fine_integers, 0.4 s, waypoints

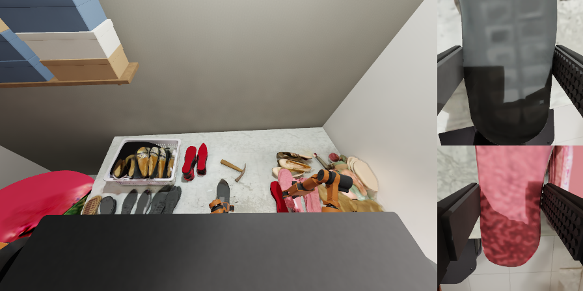R 324 -399 163, 7 1 -100, 1 -100 -1, 47. L 284 -31 78, 18 -14 -97, -10 -99 12, 64. Base. Camera 56 2 1017, 60 -1 -80, -1 -100 0
32418,-39949,16256,-31292,-107,-1117,4739,28444,-3084,7763,29931,-1372,2863,6399,0,0,0

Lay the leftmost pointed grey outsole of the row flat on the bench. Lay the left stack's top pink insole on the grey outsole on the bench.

32415,-39945,16254,-31297,-128,-1106,4093,28341,-3799,5667,30115,-1385,2940,5772,-1,2,3
